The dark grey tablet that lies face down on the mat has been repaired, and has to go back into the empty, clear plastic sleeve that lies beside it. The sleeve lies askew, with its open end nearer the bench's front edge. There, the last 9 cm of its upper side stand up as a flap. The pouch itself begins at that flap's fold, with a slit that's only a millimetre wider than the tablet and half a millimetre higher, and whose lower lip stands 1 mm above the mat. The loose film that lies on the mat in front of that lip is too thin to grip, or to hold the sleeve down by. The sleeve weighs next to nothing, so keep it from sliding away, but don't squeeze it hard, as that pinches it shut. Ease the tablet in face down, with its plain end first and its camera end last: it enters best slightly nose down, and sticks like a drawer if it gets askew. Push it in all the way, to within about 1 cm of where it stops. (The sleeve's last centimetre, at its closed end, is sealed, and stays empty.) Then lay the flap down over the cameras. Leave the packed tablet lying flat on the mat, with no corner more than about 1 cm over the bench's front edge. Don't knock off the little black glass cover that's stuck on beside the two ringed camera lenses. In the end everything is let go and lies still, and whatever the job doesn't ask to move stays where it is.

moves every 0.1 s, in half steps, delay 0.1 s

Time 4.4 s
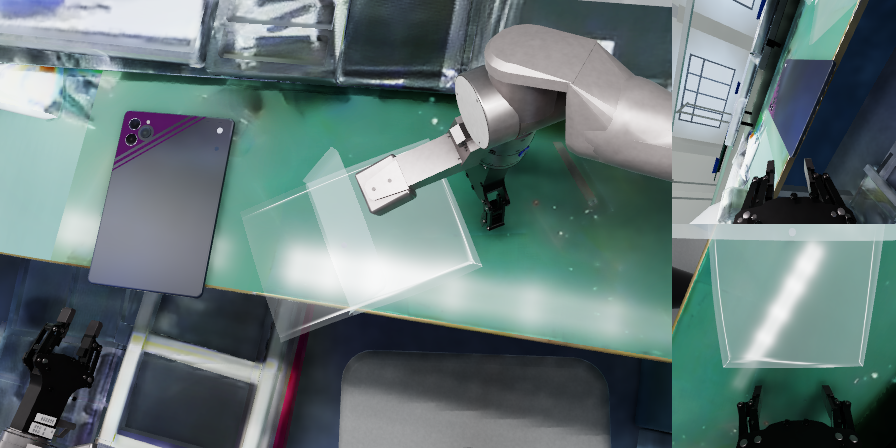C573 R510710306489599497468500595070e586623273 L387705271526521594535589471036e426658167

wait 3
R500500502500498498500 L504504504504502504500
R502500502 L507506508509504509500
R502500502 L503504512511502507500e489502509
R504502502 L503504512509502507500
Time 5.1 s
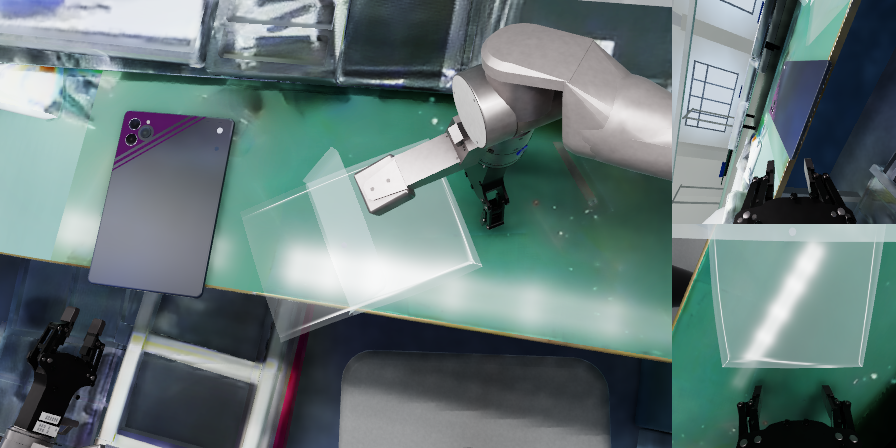C573 R510710306490599496467500595070e586622273 L388706273527517595530592475036e426659169

R504502502e498484504 L505510510509502509500
R504504502e498480506 L505506510509502507500
R504502506 L503504512509502507500e468484498
R502500504 L503504512511502509500e455476493
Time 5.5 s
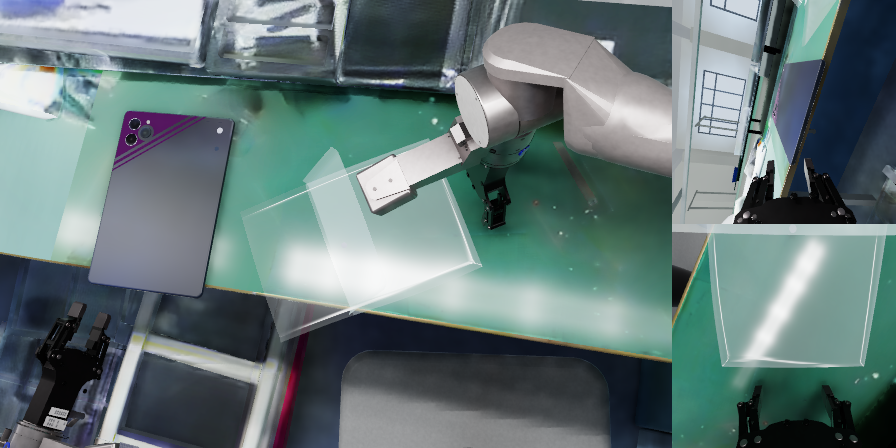C573 R510710307490599496467500595070e585620274 L388706275527512596524595482036e424660170

R502500502 L512514503505506510500
R502502502 L510514505505504508500
L505508510509502509500
L505506512509502509500e464486506
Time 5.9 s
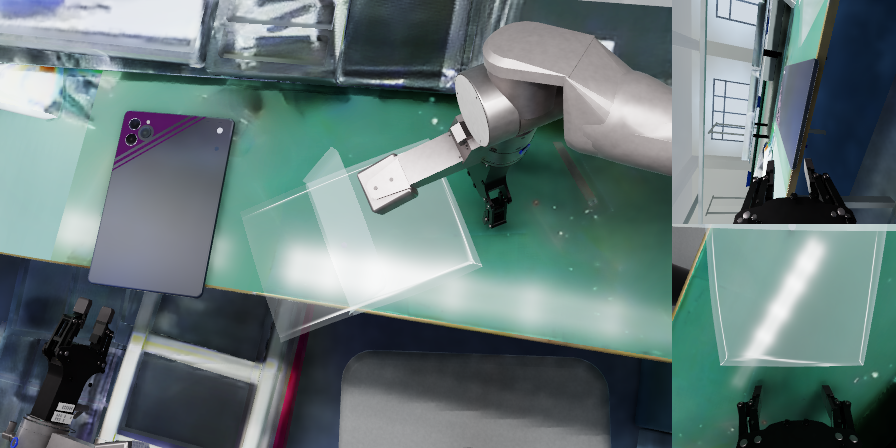C573 R511711307490599497467500595070e585620274 L390709276529509595516598486036e418657171

R502502502e498486504 L505508512509502509500e460484509
R502502502e498484504 L510514505507506510500
R504500506 L508512505507504508500
R502502502 L505506512511504511500
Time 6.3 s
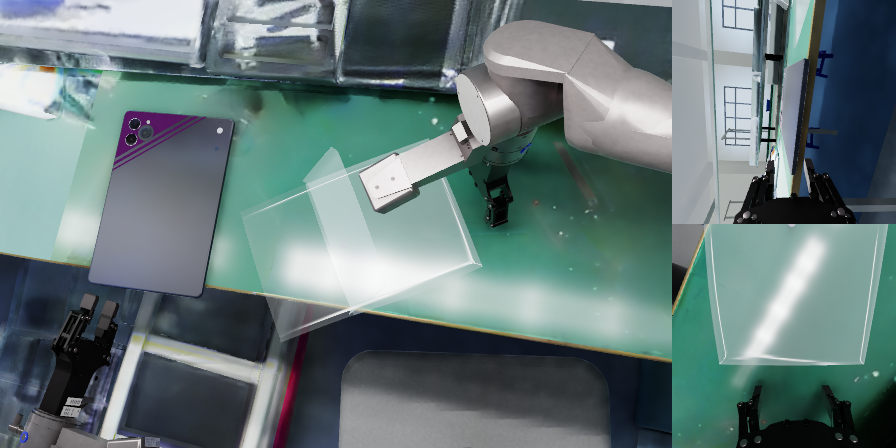C573 R511711308490599497467500594070e585619274 L391710278531504595508599493036e413657174

L505506514513504513500
L503506512509502509500
R502504500 L505506512507502508500
R502504502 L507504512507502508500
